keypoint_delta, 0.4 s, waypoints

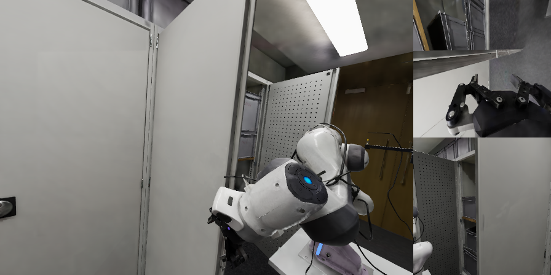R 60 342 385, -31 79 53, 43 61 -66, 88. Camera 867, 1 9 100, 100 -9 0

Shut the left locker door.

R487494505496492502490498504
